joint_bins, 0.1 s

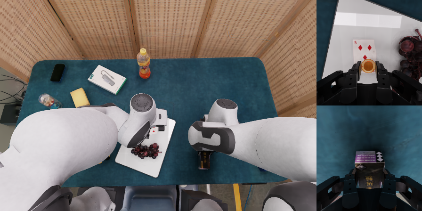R joints -7 8 10 -158 -1 141 -42, 271 -230 33, -42 -1 -91, 2 -100 0, 39. L joints -26 7 -2 -155 -1 161 13, 355 57 60, -2 0 -100, -100 -9 2, 27. Camera 169 -7 878, 35 3 -93, 10 -100 1

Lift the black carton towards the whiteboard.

128 125 128 127 129 127 128 0 128 130 128 128 128 130 128 0
